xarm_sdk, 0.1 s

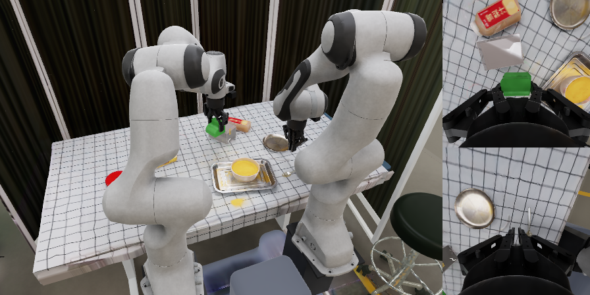R 359 -332 98, 1 -1 -100, -98 -21 0, 10. L 570 -64 123, 0 0 -100, -90 -44 0, 58. Camera -533 262 889, 75 -24 -61, -30 -95 0
right.set_servo_cartesian([358.6, -332.0, 98.4, -179.8, -0.4, -78.0])
right.set_gripper_position(102)
left.set_servo_cartesian([570.4, -63.8, 123.4, 179.7, 0.0, -63.9])
left.set_gripper_position(582)

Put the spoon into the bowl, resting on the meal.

right.set_servo_cartesian([320.6, -344.1, 65.4, -179.8, -0.4, -77.1])
right.set_gripper_position(281)
left.set_servo_cartesian([570.4, -63.8, 123.4, 179.8, 0.1, -63.8])
left.set_gripper_position(180)
